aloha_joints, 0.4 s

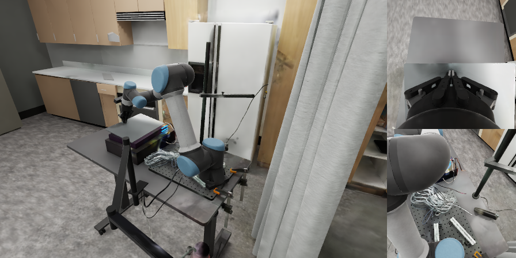R joints -170 -65 93 -139 -84 -17, 665 279 185, 32 16 -94, 46 -89 0, 1. Camera -732 590 785, 76 -48 -44, -54 -84 0
[-2.967, -1.128, 1.631, -2.421, -1.469, -0.289, 0.01]

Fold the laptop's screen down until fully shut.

[-2.967, -1.115, 1.638, -2.432, -1.468, -0.290, 0.01]
